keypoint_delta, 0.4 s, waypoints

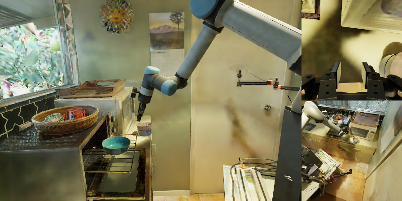R -80 305 961, -30 93 19, 0 -20 98, 31. Camera 496, -1 21 98, 100 4 0

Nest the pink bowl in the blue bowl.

R523560620502501487502504496
